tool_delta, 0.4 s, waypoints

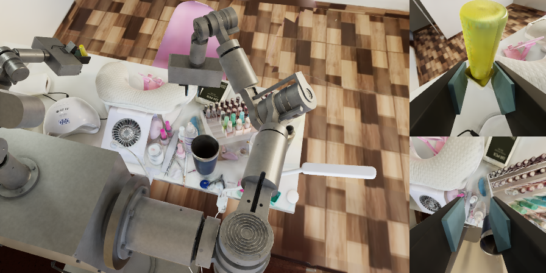R -39 789 629, -10 99 14, 99 11 -3, 29. L -442 848 832, 48 64 60, 70 14 -70, 30. Camera 1049, 0 86 51, 100 0 0

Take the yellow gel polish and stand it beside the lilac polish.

R485547511498491441500 L471388512512498476479
